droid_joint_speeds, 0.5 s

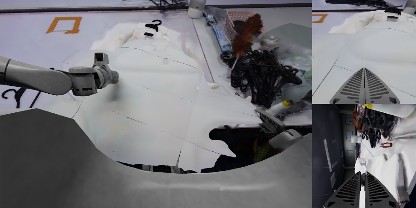R joints -133 -34 31 -87 110 -39 47, 145 -435 132, 93 32 -16, -15 -5 -99, 11. L joints -32 69 154 -132 -96 -19 53, 388 256 125, 72 2 -69, 2 -100 -1, 0. Base. Head 0 60. Camera -110 26 653, 50 1 -87, 0 -100 -1

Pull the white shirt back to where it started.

[0.00, 0.00, 0.01, -0.02, 0.02, 0.00, -0.04, 0.95, 0.00, 0.00, 0.00, 0.01, 0.00, 0.01, -0.01, 1.00, 0.001, 0.001, 0.000, 0.00, 0.00]
